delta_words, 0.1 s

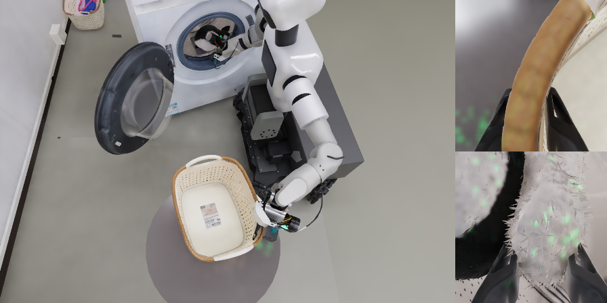R -19 1044 1116, -36 39 85, -80 -60 -7, 20. L 119 831 112, -35 73 -59, -93 -17 34, 14. Camera 1438, 4 91 42, 100 -4 0

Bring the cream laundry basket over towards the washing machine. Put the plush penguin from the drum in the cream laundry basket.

R right 0 close 20 L right 0 tipaway 0 close 14
